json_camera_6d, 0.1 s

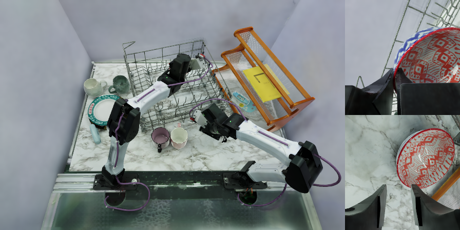R 204 74 921, -13 5 99, 44 -89 11, 36. L 21 -273 944, 15 -71 69, 47 66 59, 6. Camera 948, 1 -49 -87
{"right": {"position": [0.204, 0.074, 0.921], "rotation": [-0.887, -0.454, -0.090, 0.444, -0.890, 0.105], "gripper": 0.036}, "left": {"position": [0.021, -0.273, 0.944], "rotation": [0.872, -0.234, -0.429, 0.466, 0.663, 0.586], "gripper": 0.006}}

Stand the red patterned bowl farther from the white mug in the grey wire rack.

{"right": {"position": [0.200, 0.073, 0.932], "rotation": [-0.884, -0.457, -0.103, 0.448, -0.889, 0.099], "gripper": 0.036}, "left": {"position": [0.025, -0.271, 0.954], "rotation": [0.879, -0.244, -0.409, 0.462, 0.645, 0.609], "gripper": 0.000}}
